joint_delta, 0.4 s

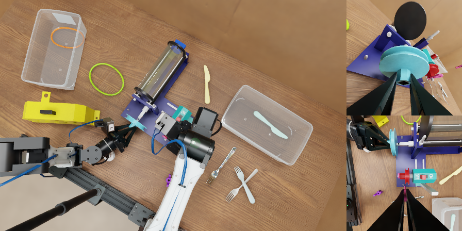R joints 7 97 92 -79 -21 -78, 322 -158 200, 3 35 -94, 99 -10 0, 5. L joints -57 105 16 74 -36 -52, 273 5 83, 90 -34 -27, -8 -75 66, 25. Camera 271 -180 959, 14 8 -99, 49 -87 0

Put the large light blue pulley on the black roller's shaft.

R500500500500500500495 L522505517492523510499
